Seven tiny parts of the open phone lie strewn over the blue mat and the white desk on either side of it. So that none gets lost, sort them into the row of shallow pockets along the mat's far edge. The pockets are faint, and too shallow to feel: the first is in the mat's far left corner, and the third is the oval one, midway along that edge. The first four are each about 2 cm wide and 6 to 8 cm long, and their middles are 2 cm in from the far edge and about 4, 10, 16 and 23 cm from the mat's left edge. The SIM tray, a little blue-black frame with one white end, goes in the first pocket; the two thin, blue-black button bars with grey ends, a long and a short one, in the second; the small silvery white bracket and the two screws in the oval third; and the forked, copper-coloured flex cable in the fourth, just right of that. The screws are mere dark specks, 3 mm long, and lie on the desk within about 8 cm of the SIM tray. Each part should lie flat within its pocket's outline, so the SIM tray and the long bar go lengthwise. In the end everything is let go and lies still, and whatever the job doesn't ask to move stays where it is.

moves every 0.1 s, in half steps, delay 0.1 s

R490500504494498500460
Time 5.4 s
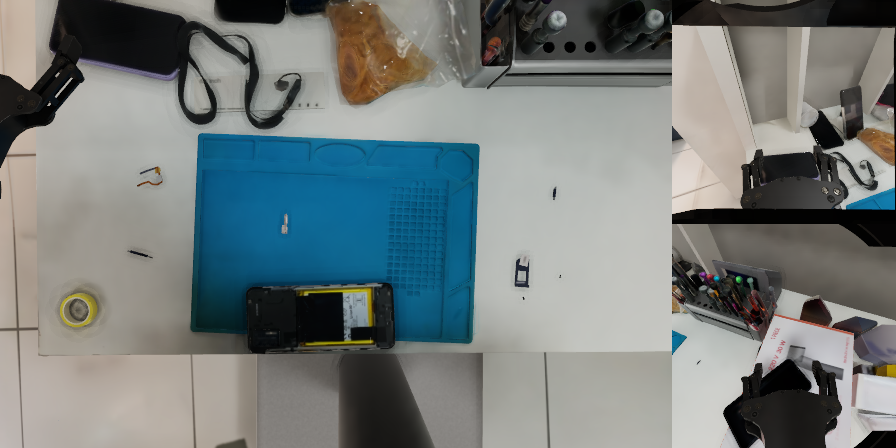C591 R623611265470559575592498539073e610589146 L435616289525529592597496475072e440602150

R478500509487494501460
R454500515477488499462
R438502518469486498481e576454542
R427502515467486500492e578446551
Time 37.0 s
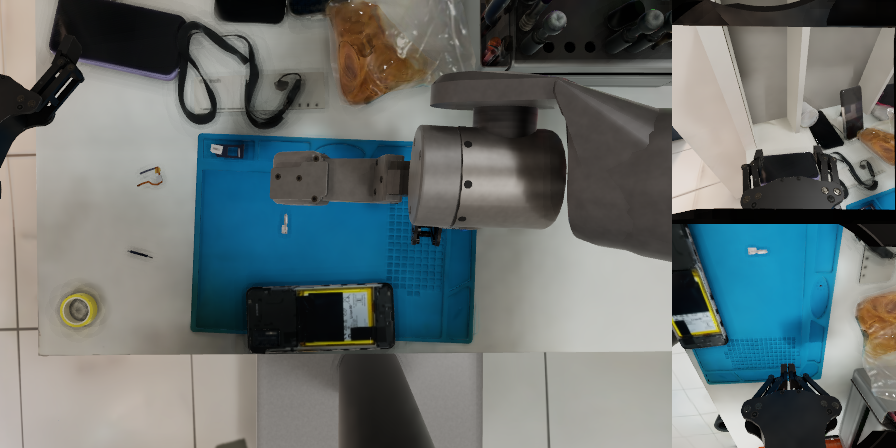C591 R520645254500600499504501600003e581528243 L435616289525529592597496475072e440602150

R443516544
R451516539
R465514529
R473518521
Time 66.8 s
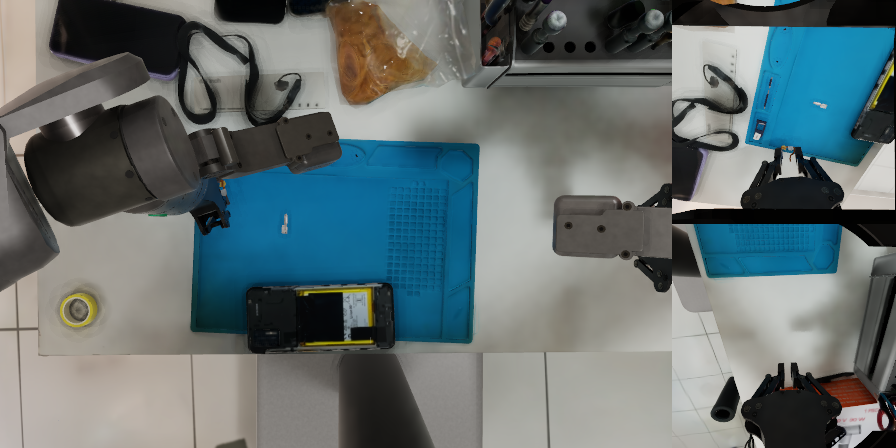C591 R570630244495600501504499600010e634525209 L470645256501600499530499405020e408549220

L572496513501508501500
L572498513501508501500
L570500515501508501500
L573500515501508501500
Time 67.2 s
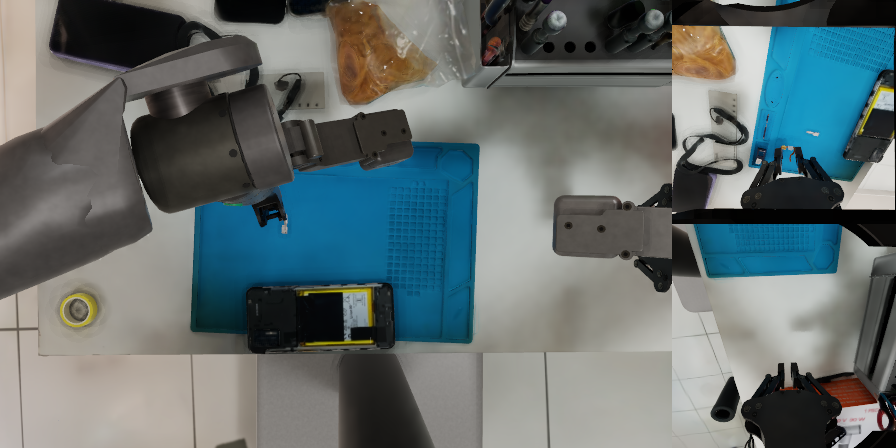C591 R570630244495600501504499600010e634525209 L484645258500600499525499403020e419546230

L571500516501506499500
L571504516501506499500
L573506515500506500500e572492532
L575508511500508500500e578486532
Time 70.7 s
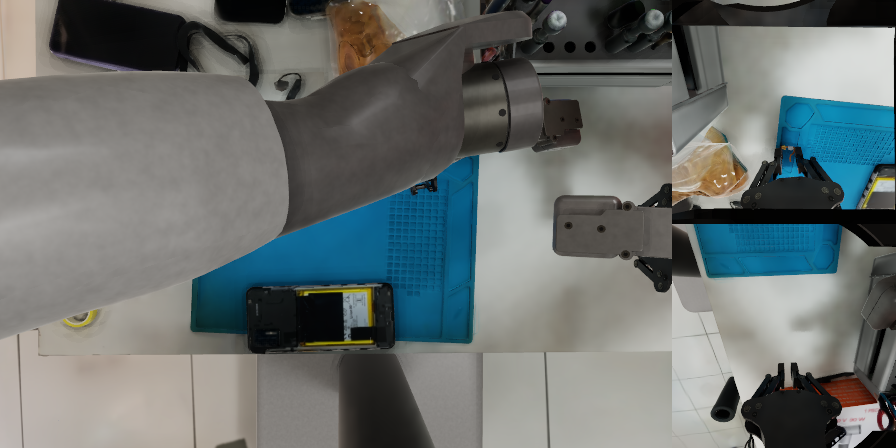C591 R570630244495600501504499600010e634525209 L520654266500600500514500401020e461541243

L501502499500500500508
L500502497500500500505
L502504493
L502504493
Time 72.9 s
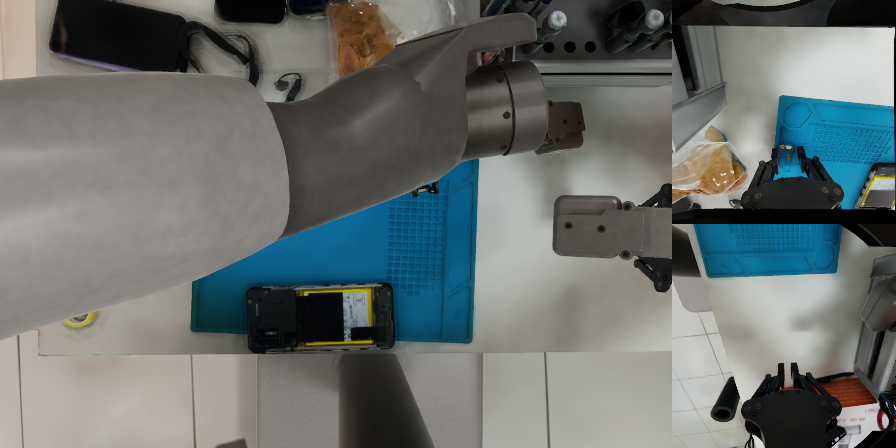C591 R570630244495600501504499600010e634525209 L519652264499600500517501401027e459540243

L469468472499474499485e449484497
L467476473499466499485e453482496
L461482478501464501489
L461484481501464499500
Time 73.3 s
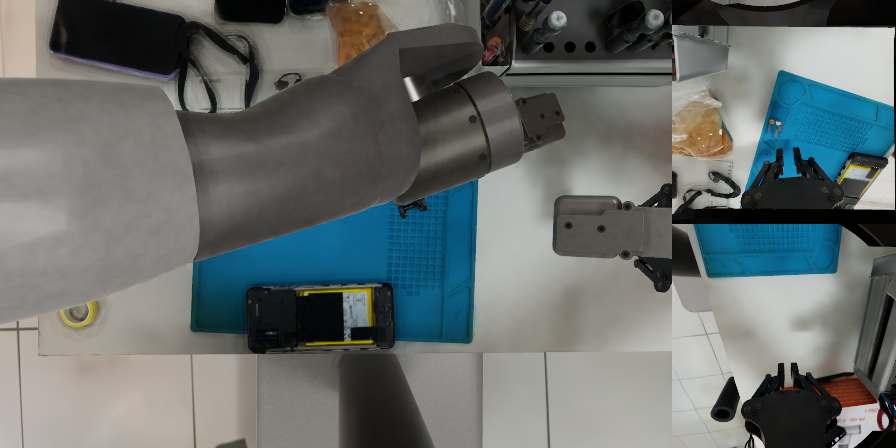C591 R570630244495600501504499600010e634525209 L512647259499600499539500408013e450538243

L466486480501464499500
L463488483501464499500e471466494
L461492484500464500500e469470493
L455494486501464501500
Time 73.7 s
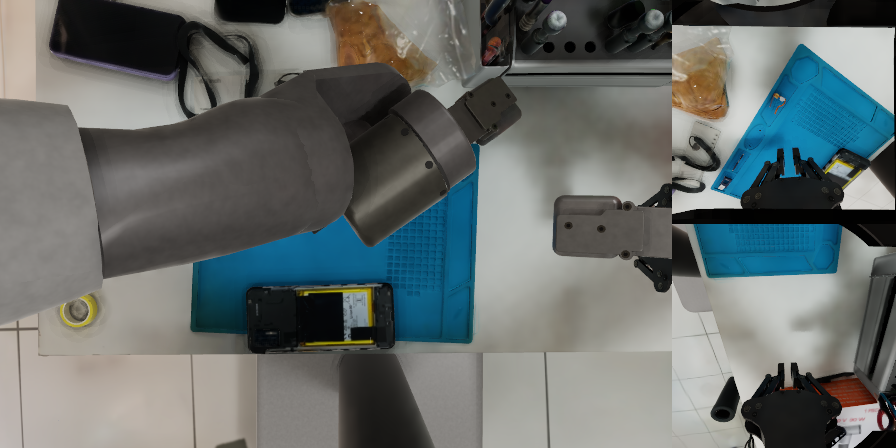C591 R570630244495600501504499600010e634525209 L505645254500600499562499422013e442535241

L460498485500462500500
L461498484500462500500
L462498485501462501500
L464500484500464500500e439538474
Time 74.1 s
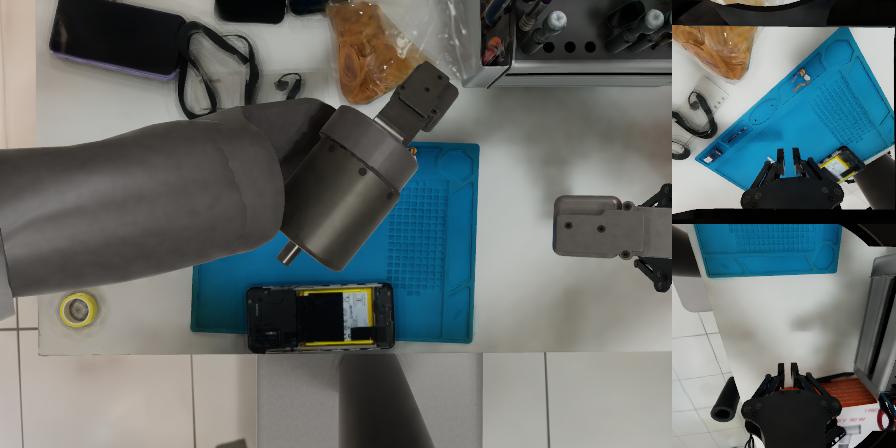C591 R570630244495600501504499600010e634525209 L498645251500600500581500442013e433537238

L464502484500464500500e416590455
L469506477497460497500
L476510473497460494500
L478510479497464494500e457556455
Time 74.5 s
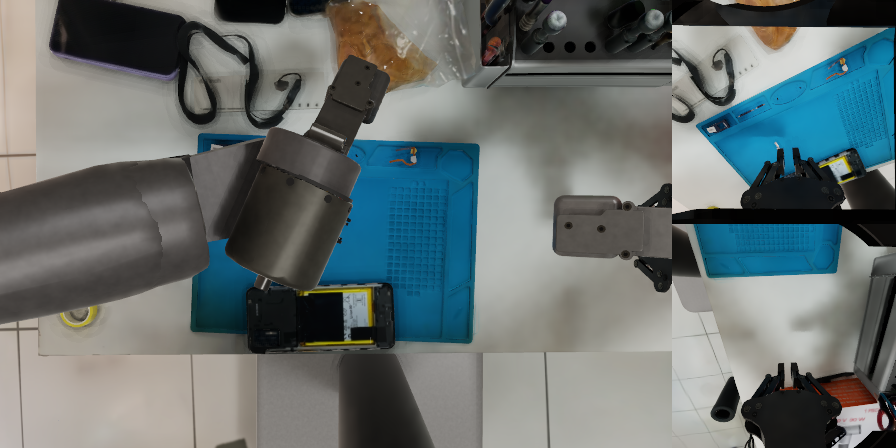C591 R570630244495600501504499600010e634525209 L491646249499600501592501462013e422549231

L484506488499478499500
L489508491499480499500
L490508492499480499500
L488510492499482499500
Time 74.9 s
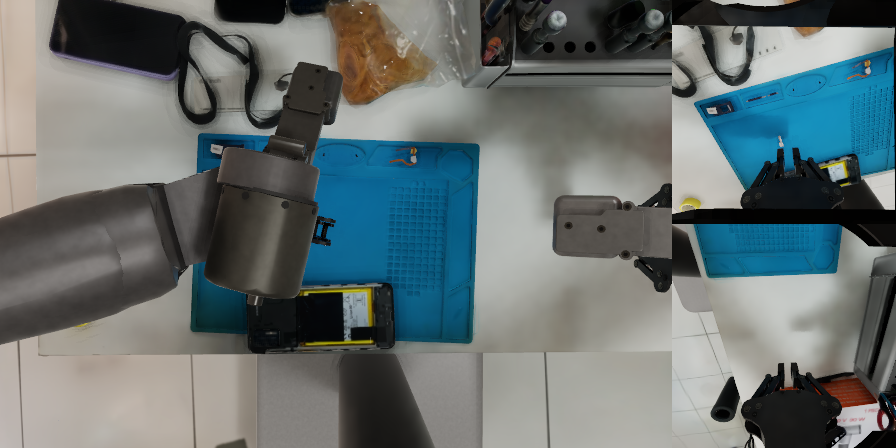C591 R570630244495600501504499600010e634525209 L487648247500600500598500481013e416556225

L489508494500484500500
L492504497500490500500
L494506497500488500500
L496510498500484500500
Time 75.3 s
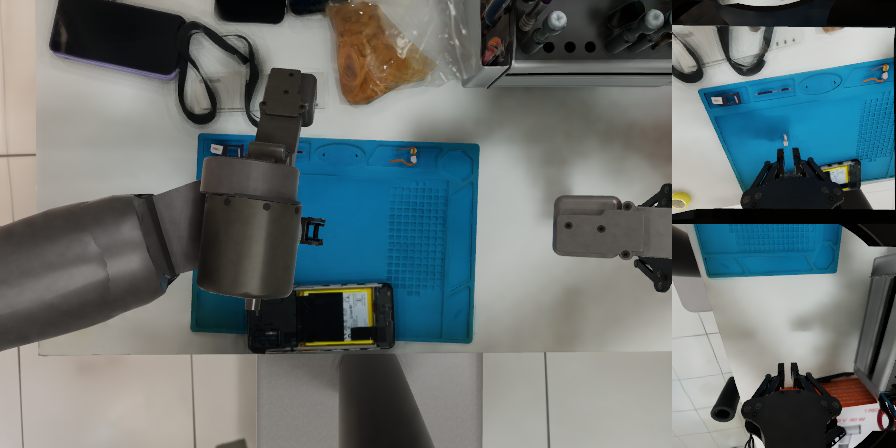C591 R570630244495600501504499600010e634525209 L486649246500600500599500490013e415558223

L497510497500488500500
L497506500500494500500
L497502500
hold
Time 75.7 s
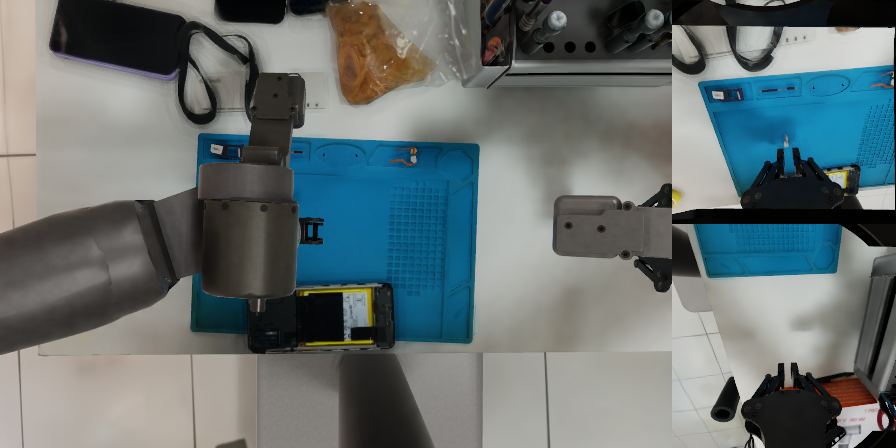C591 R570630244495600501504499600010e634525209 L485651245500600500600500495013e414559222

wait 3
L500506503
L500514503
L499520501
L500520497
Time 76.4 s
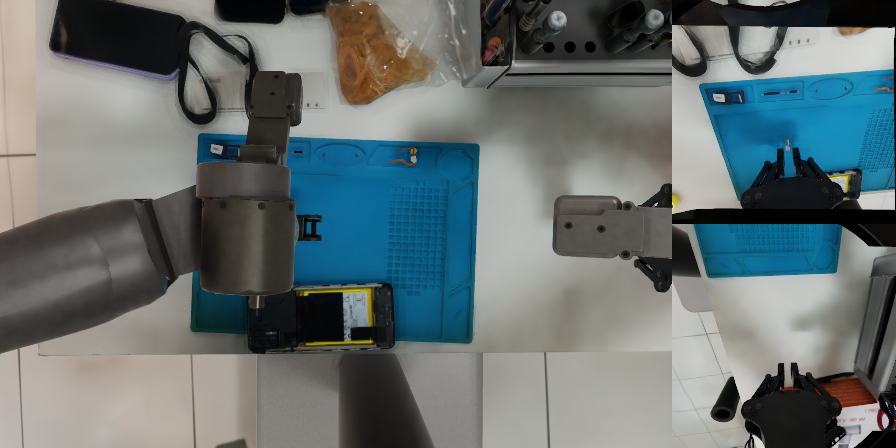C591 R570630244495600501504499600010e634525209 L485652246500600500600500496013e414560222

L500516497
L500512497
L499508499
L500506497
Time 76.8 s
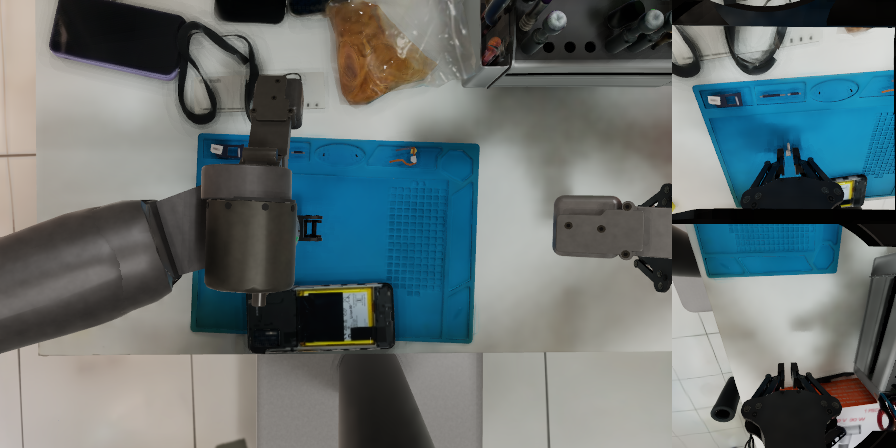C591 R570630244495600501504499600010e634525209 L485655246500600500600500496013e415561222

L501506499499502501493
L501508499499502501493
L499506499
hold
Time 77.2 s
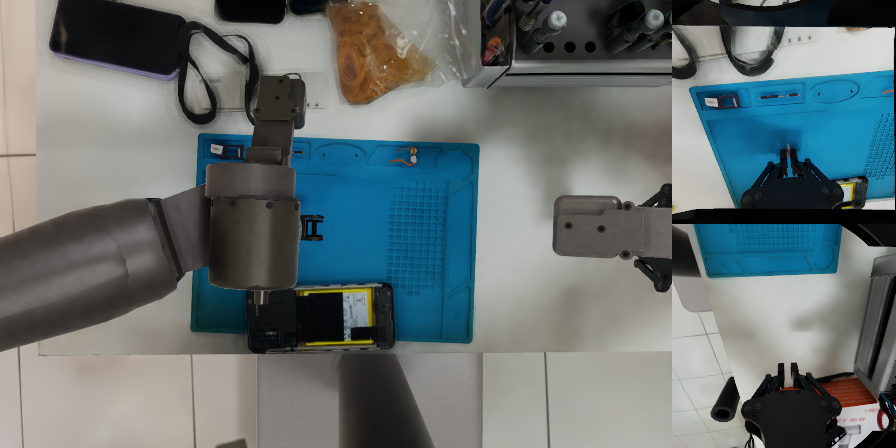C591 R570630244495600501504499600010e634525209 L485656246500600500600500495005e416561222

L499492499
L499482499
L500468500
L500462503
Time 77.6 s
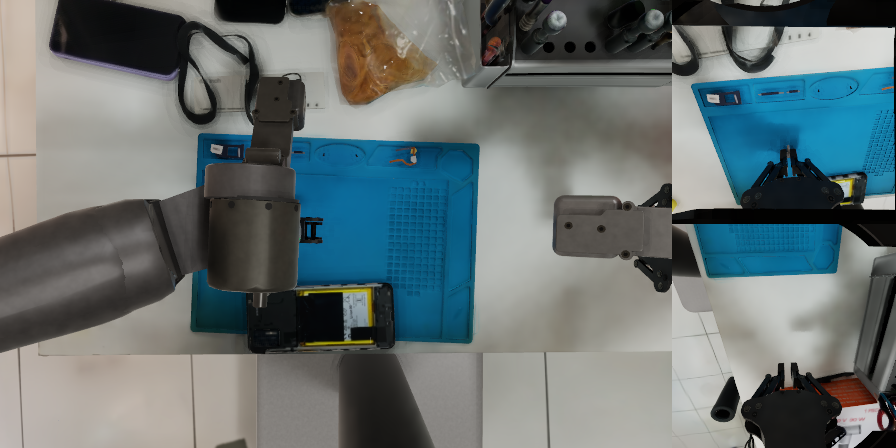C591 R570630244495600501504499600010e634525209 L485653245500600499600500495005e415561222

L501474504
L501492501
L500500497499500499508
hold
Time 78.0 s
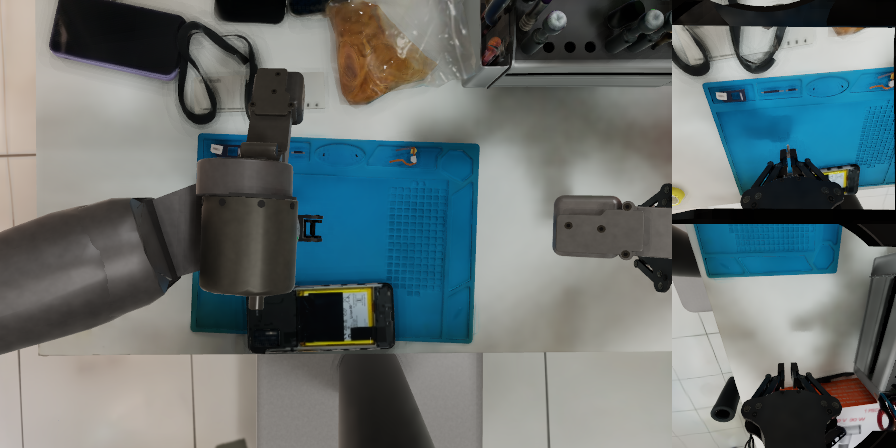C591 R570630244495600501504499600010e634525209 L485650246500600500600500495005e414560221

hold
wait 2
L501496501500506500500
L503492503500514500500
L508484512500526500500
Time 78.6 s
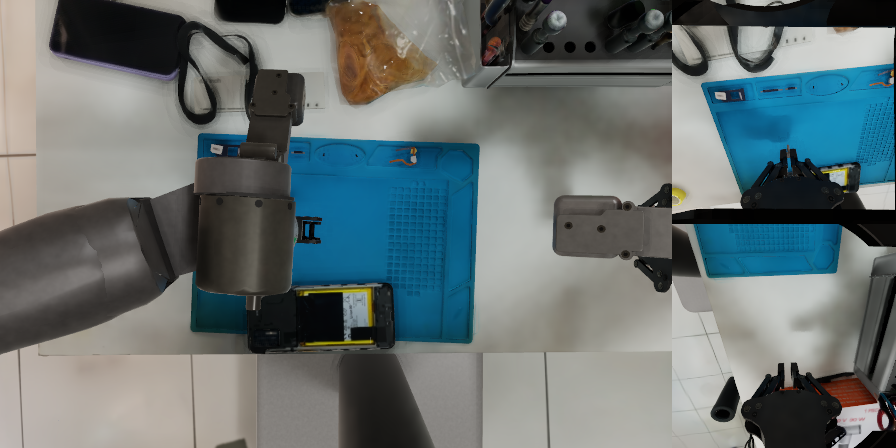C591 R570630244495600501504499600010e634525209 L485649246500600499600500490005e414560222

L512482516500534500500
L513484523501538499500
L513488526503540500500
L514490528501538501500e524468532
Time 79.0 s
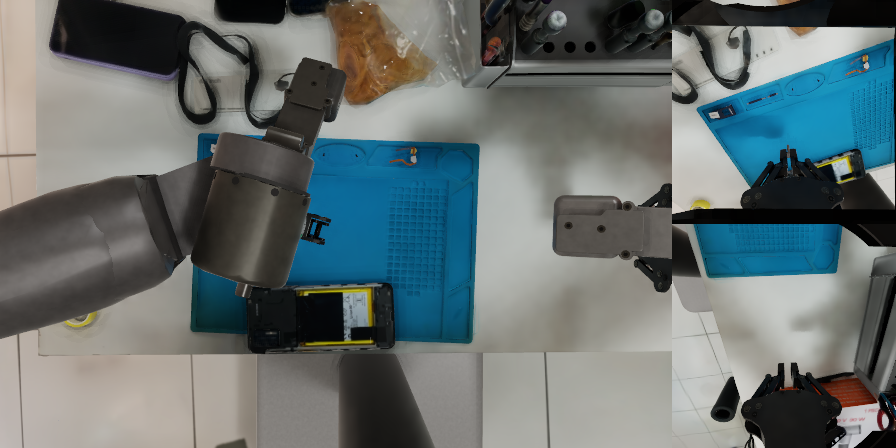C591 R570630244495600501504499600010e634525209 L487646248501600499594499467005e416558224

L516490526501538501500e527462532
L511492530504540502500
L513496529501540501500
L514498525500538500500
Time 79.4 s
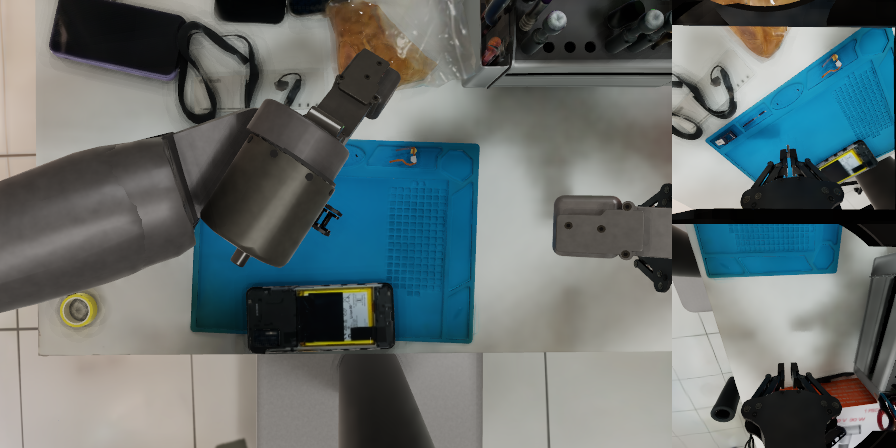C591 R570630244495600501504499600010e634525209 L491645253500600499579499439005e422553230

L517498528501538499500e526480523
L517500525500538500500e527480521
L511500527501538501500
L514504525500538500500
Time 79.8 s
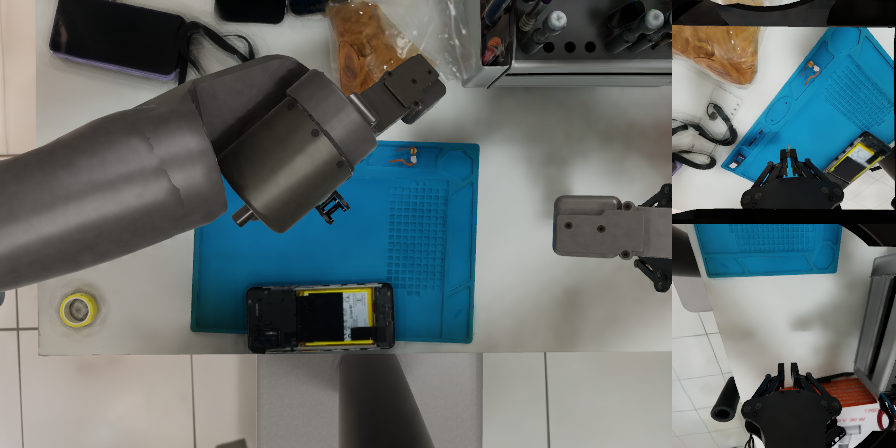C591 R570630244495600501504499600010e634525209 L494645258500600499561499421005e426551233

L517506519499536499500e537454529
L511506527503538503500
L507508529503538503500
L510512520500538500500
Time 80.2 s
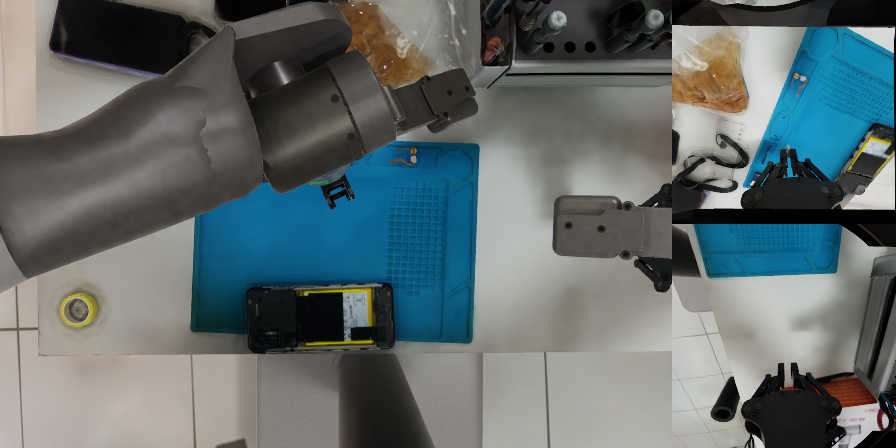C591 R570630244495600501504499600010e634525209 L497647262501600499537499407005e433545237

L509514522501540501500e554438524
L505518520503540503500e557442521
L498518521504538504500
L494512514503522503500
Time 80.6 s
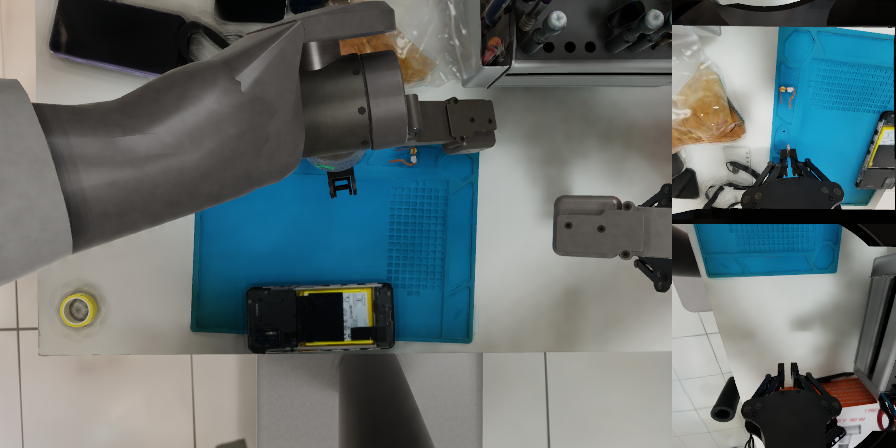C591 R570630244495600501504499600010e634525209 L500650265501600499510498400005e441536241

L497510508501516501500
L498512507500518500500
L498514504500512500500
L497514506
